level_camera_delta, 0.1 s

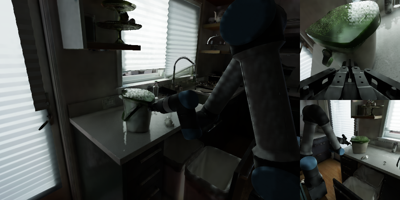R 13 297 780, -52 44 73, 85 34 40, 1. Camera 479, 1 30 95, 100 -3 0

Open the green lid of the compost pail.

R524509510517494483499
